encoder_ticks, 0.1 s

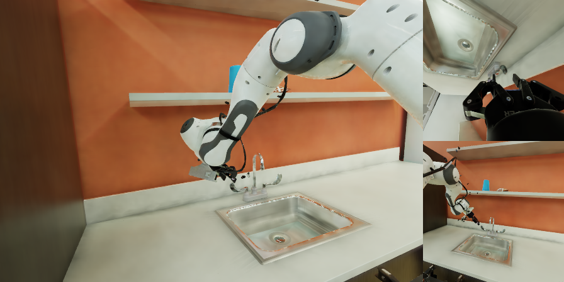R joints 13 40 2 -90 -55 126 110, 736 50 140, 30 -59 -75, 89 46 -1, 49. Camera -72 422 434, 93 -34 -13, -35 -94 -5
2193,2505,2069,1019,1422,3482,3302,49

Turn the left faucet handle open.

2185,2527,2073,1051,1438,3489,3279,48
